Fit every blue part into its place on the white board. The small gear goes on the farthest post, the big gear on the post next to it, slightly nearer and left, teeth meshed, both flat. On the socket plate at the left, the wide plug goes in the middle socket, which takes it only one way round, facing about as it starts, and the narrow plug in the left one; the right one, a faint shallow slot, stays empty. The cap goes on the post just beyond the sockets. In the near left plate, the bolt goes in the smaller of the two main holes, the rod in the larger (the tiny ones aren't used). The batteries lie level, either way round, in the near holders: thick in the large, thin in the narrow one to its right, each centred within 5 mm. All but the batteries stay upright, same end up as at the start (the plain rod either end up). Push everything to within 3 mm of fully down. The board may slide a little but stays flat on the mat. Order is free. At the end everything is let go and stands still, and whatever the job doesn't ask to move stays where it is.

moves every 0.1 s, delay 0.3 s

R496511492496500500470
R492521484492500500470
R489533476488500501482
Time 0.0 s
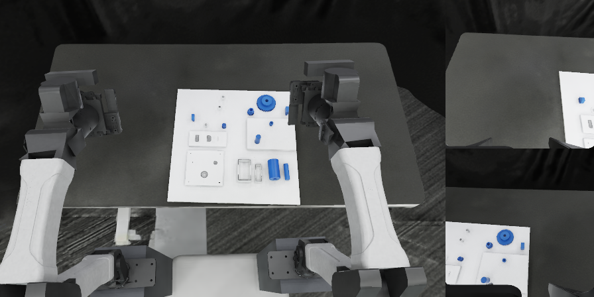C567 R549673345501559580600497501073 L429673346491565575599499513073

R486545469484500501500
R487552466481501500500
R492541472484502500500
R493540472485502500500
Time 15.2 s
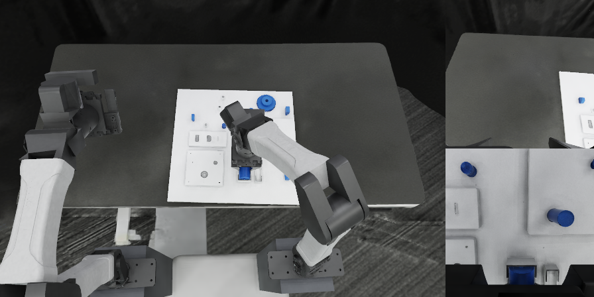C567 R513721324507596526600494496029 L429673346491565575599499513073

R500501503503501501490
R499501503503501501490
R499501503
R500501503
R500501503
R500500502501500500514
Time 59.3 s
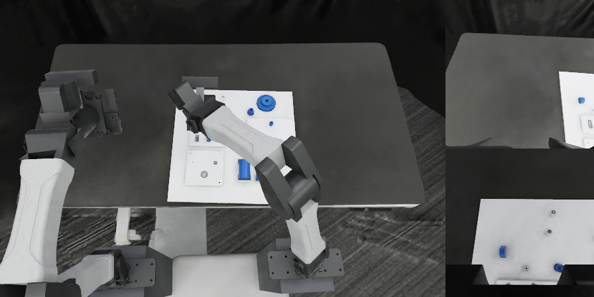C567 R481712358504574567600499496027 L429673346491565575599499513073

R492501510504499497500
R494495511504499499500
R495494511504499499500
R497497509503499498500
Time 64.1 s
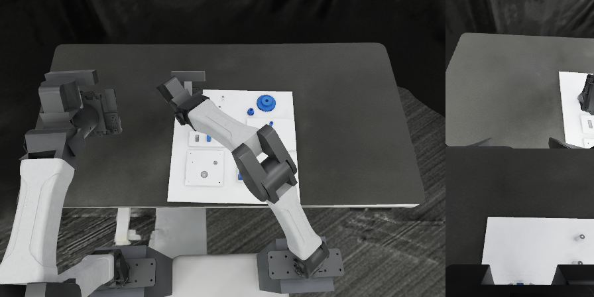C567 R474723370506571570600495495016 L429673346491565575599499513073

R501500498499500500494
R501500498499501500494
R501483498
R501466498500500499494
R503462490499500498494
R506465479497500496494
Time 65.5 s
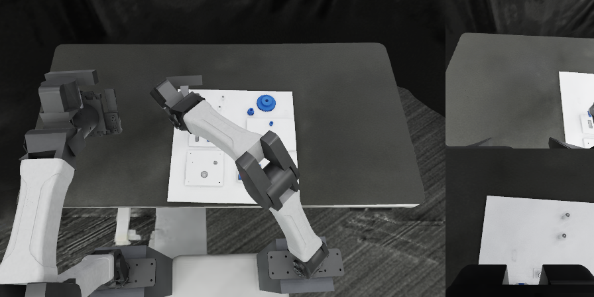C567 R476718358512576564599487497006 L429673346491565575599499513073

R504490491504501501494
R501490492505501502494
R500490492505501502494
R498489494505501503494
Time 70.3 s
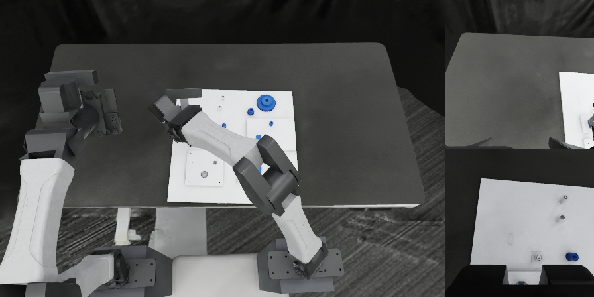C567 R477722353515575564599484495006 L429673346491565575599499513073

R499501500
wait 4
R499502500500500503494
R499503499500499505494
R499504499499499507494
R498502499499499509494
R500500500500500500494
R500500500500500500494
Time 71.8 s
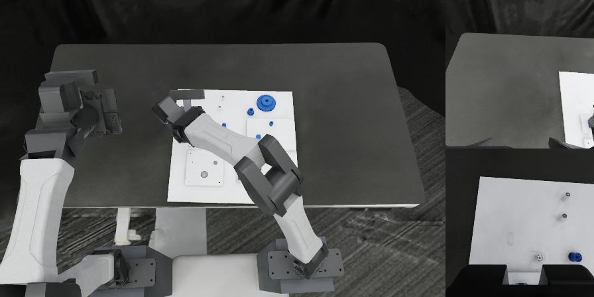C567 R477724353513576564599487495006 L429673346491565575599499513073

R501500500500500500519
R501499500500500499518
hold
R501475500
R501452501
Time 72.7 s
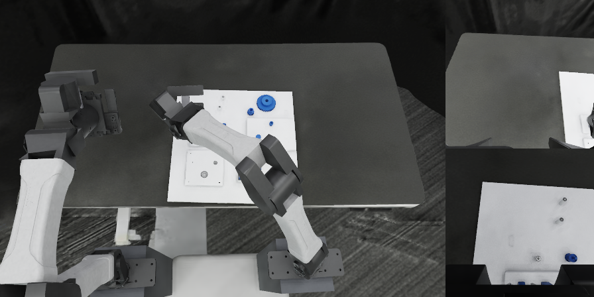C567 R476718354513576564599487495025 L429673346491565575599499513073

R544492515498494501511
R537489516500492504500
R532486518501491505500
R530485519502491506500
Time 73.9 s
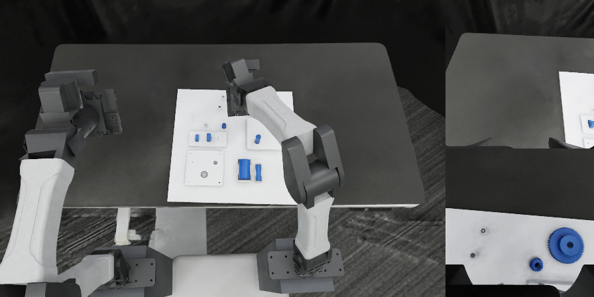C567 R515717369507581558599490502045 L429673346491565575599499513073

R518493514502492503500
R512494513502492503500
R508495513502493502500
R507498511502495501500
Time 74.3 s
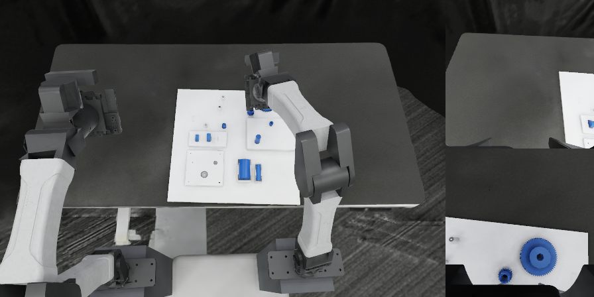C567 R527716374503582557600492506045 L429673346491565575599499513073

R506499510502496501500
R506499509502497501500
R506498510502497501500
R506498511503497501500
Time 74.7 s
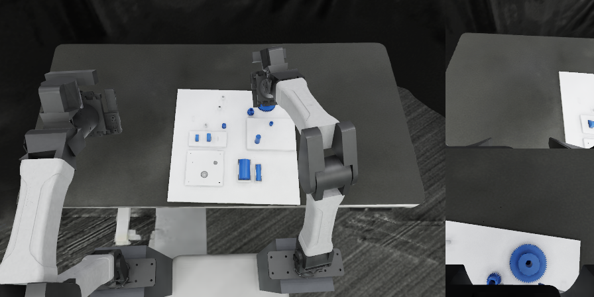C567 R531716376500582557599494509045 L429673346491565575599499513073

R506497511503498501500
R504497509503498501500
R502496508502498501500
R500495506502498501500
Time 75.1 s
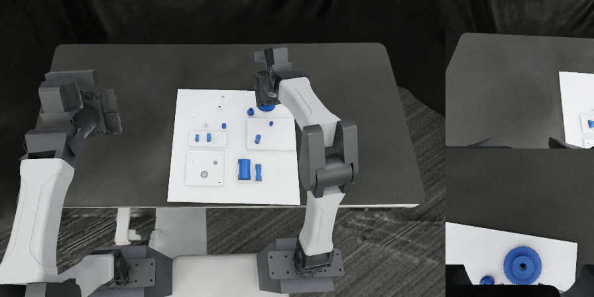C567 R534717377499582557599494510045 L429673346491565575599499513073

R499495506502498501500
R500496504
R500496504
R500496503
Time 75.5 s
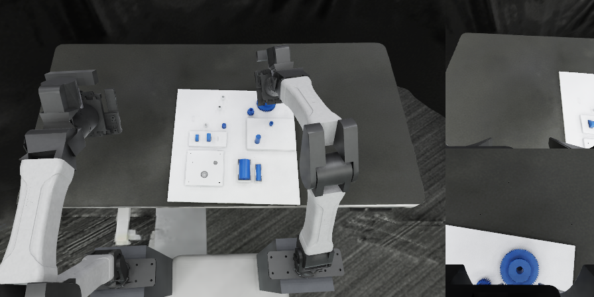C567 R534718378499582557599494510045 L429673346491565575599499513073

R500497503
R500498502
R500498502
hold
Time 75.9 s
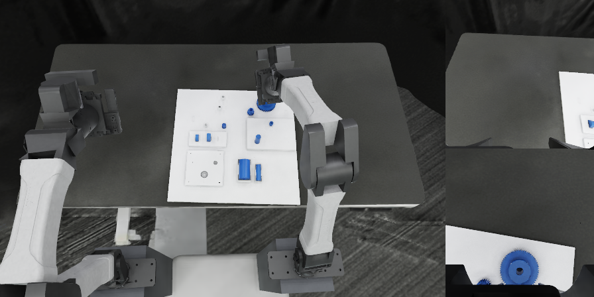C567 R534717379498582558599495511045 L429673346491565575599499513073

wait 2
R498504503
R497508505499500499500
R496511506
R497513505
R497512502497500499500
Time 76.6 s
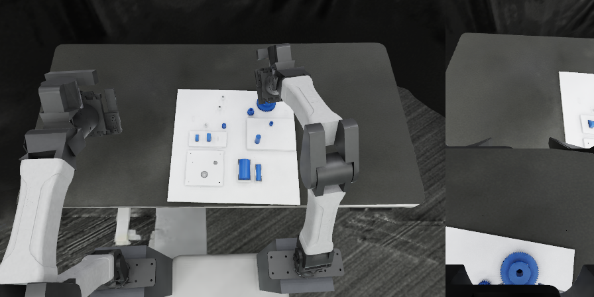C567 R534717380497581559599495512045 L429673346491565575599499513073

R498510503
R498509503
R498510501
R498509498497500499500
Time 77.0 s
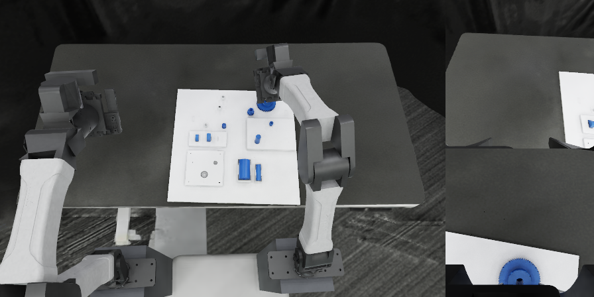C567 R534720382497581558599495512045 L429673346491565575599499513073

R498507498
R499504497
R499503496
R499504496
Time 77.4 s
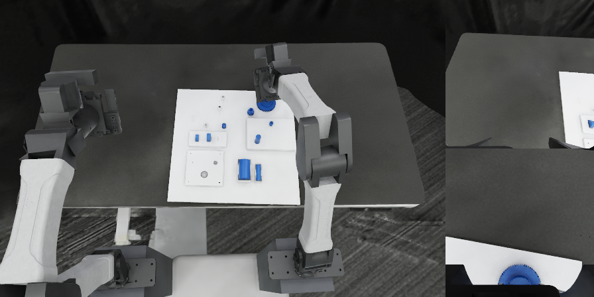C567 R534722384498582558599495512045 L429673346491565575599499513073

R499505495
R500504495
R500504495
R500503496
R500502497
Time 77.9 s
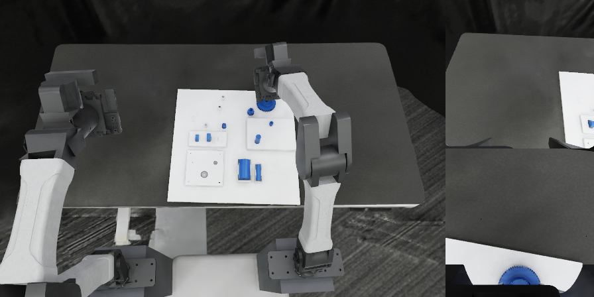C567 R534722384498582558599495512045 L429673346491565575599499513073

R499502498
hold
hold
hold
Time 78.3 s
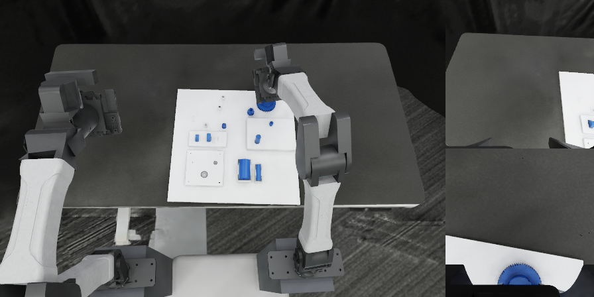C567 R534722383498583556599495512045 L429673346491565575599499513073

R499500500500500500460
R500500500500500500460
R500500500500500500468
R500501499500500500471
R500500500500500500471
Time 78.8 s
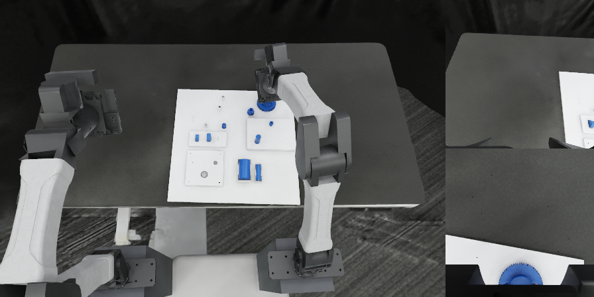C567 R534722383498583556599495512031 L429673346491565575599499513073

R500500500500500500471
R501483500
R501465500
R492460499501497500490
R482460498503494500490
R469472492502491500490
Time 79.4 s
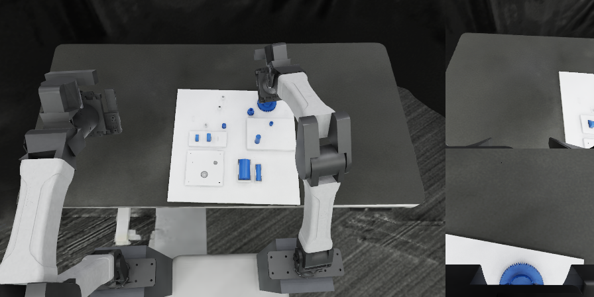C567 R534721383498583555599495512030 L429673346491565575599499513073

R460478487502489500490
R461478491504489501490
R461479494505489502490
R462480496506489502490
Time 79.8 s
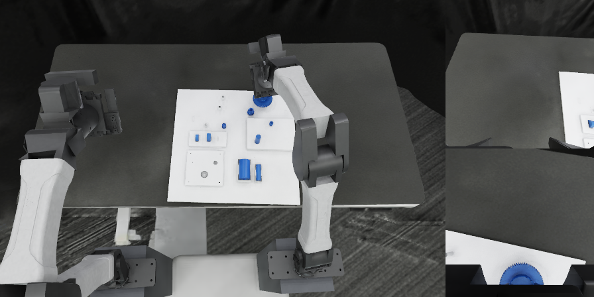C567 R528716382495584554598494517030 L429673346491565575599499513073

R462481498507489503490
R462484499507490503490
R466485501507491503490
R471487504507493504490
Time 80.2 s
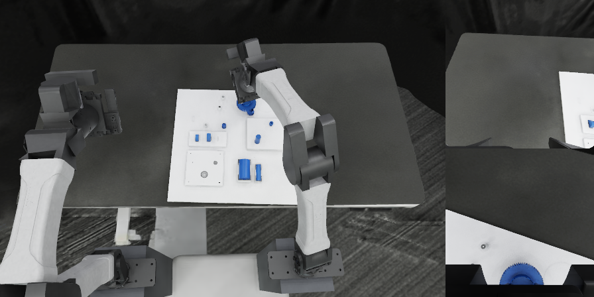C567 R515716377490584553596494528030 L429673346491565575599499513073

R477488506507494504490
R481489508506495503490
R484492508505496503490
R485494507505497503490
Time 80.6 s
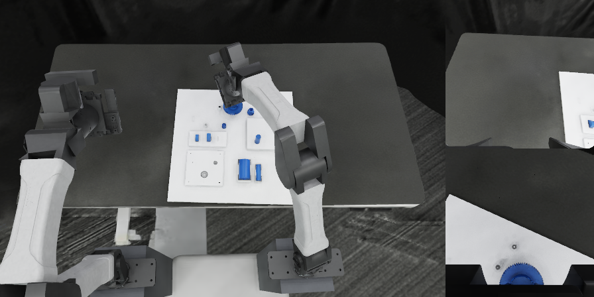C567 R506715374484583553593494536030 L429673346491565575599499513073

R486497506504498502490
R487499506504499502490
R488501505503499502490
R488500506503500502490
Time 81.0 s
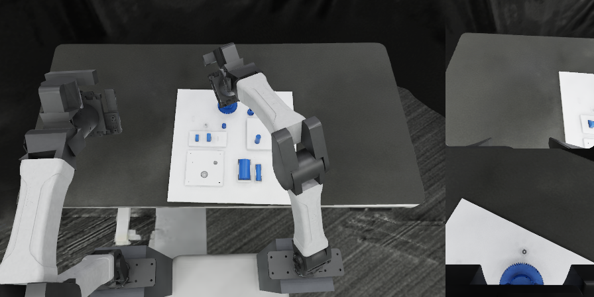C567 R502714375482582555592494539030 L429673346491565575599499513073

R492498507503500502490
R494496507503501502490
R496494508504501503490
R496493509504501503490
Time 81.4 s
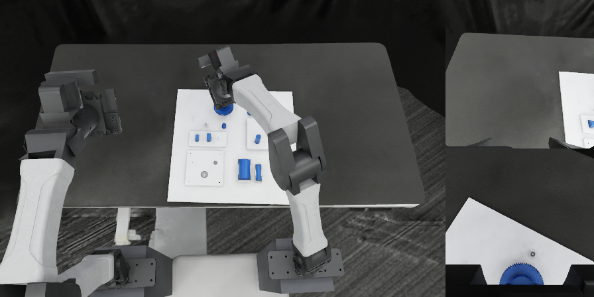C567 R499716374481582554591494541030 L429673346491565575599499513073

R496493509504501503490
R497493508504501502490
R497494507503501502490
R498494505502501502490
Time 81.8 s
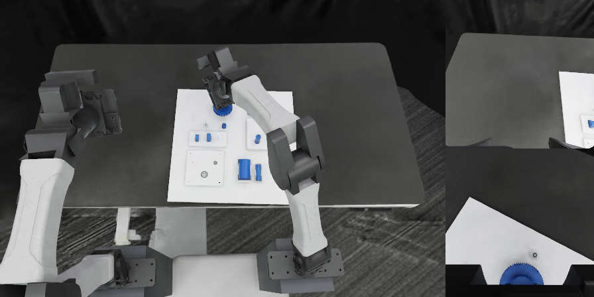C567 R498717374481582554591494541030 L429673346491565575599499513073

R499495504
R500496502
R500498501
hold
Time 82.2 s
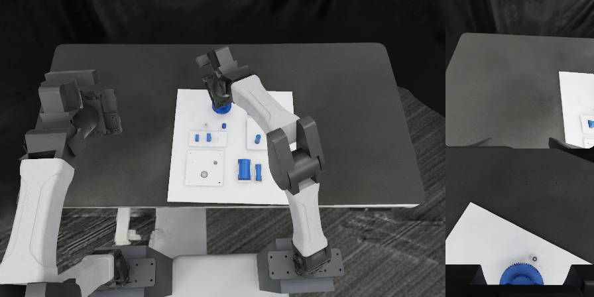C567 R498716375480580556591495540030 L429673346491565575599499513073

hold
R499500499
R496500497500499499490
R497502497
R497505497
R498506498499499499490
R499507498
R499507497
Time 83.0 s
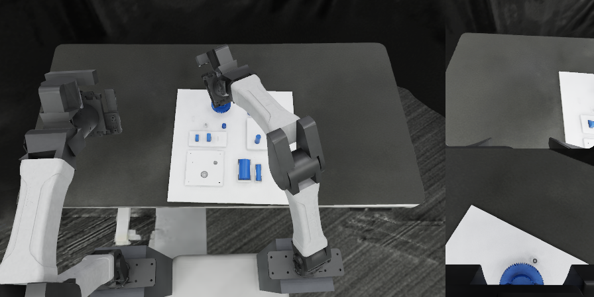C567 R497715376480580557591495540030 L429673346491565575599499513073

R499507497
R499507497
R499507497
R499507497
R499507497
R499507498
R500506498
R501504499
hold
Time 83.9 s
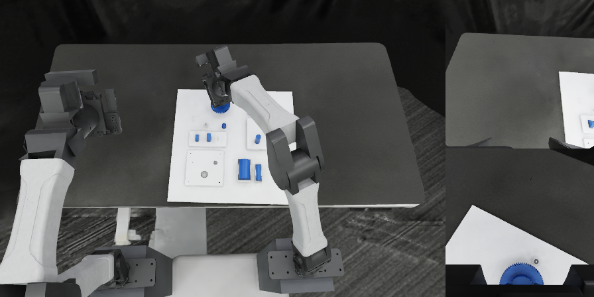C567 R497716376479580556591495541030 L429673346491565575599499513073

hold
hold
hold
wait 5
R502500501
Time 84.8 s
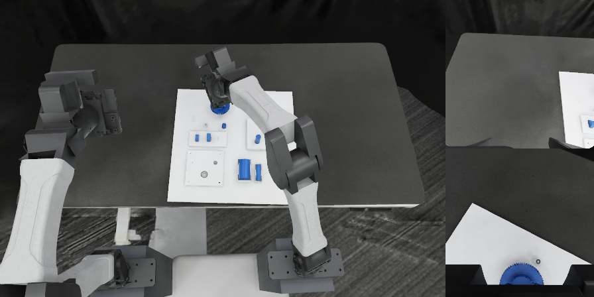C567 R496717375480580556591495541030 L429673346491565575599499513073

R504501502500501499490
R504502502
R503503502
R502503502
R501504502
R501506502
R501507502499500499490
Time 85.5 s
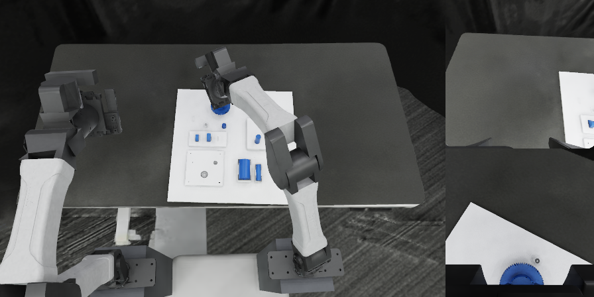C567 R497717375480581556591494540030 L429673346491565575599499513073

R501506502
R501504502
R502503501
R503503501
R503503501
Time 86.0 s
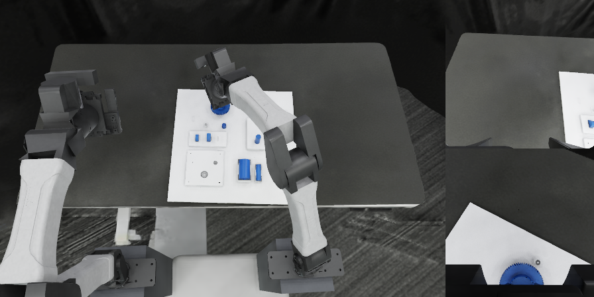C567 R497718376480581556591494541030 L429673346491565575599499513073

R502503501
R502502501
R501498501
R501495500
R501494500
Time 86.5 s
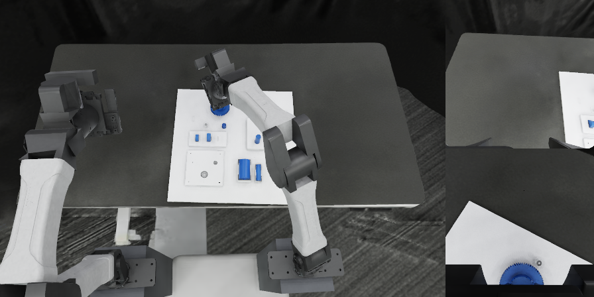C567 R496720376480581555591494541030 L429673346491565575599499513073

R501495500
R501496500
R501496500
R501497500
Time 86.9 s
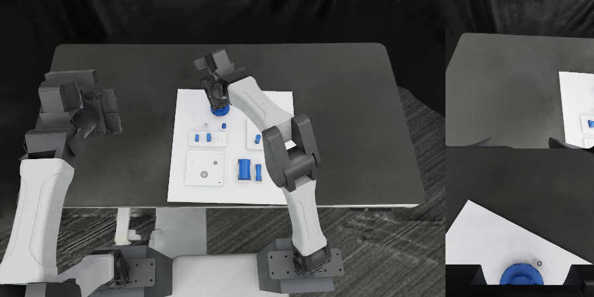C567 R496720376480581555591494541030 L429673346491565575599499513073

R501497500
R501497500
R501497500
R501497500
R501497500
R501497500
R501497500
R501497500
R501497500
R501497500
R501497500
R501500500
R501504500499500499490
R500506500
R501509500
R501512501498500498490
R501513501
R501512501
R501513501
R500514501
R501514501
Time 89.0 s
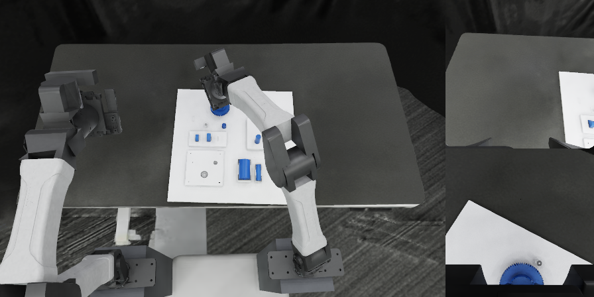C567 R496720376481582555591494541030 L429673346491565575599499513073

R501514501
R501514501
R501513500
R501511500
R501506500
R501503500
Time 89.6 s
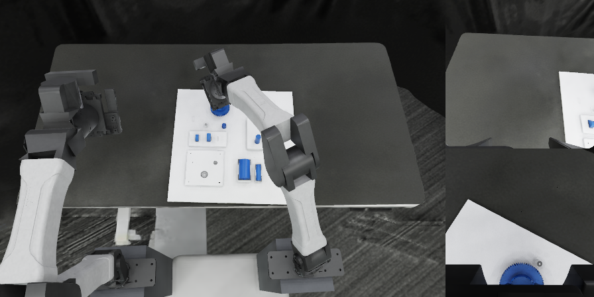C567 R496721376481582554591493541030 L429673346491565575599499513073

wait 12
R500500500
hold
hold
hold
R500500500500500500518
R500500500500500500518
R500499500500500500517
R496497499
